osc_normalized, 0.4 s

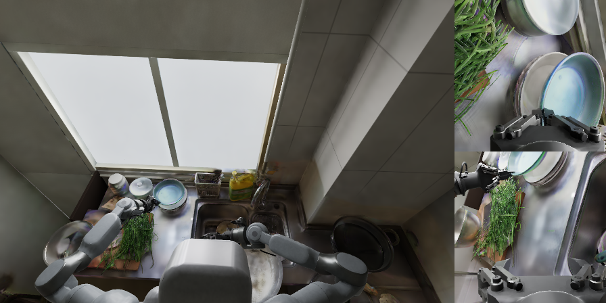R 377 17 417, 15 77 -62, 31 -64 -71, 89. L 610 327 340, 57 -26 -78, 71 -33 63, 5. Camera -58 -62 1542, 68 0 -73, 3 -100 3

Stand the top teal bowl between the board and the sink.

[0.000, 0.000, 0.000, 0.000, 0.000, 0.000, -1.00, -0.237, -0.064, -0.008, 0.000, 0.000, 0.000, 1.00]
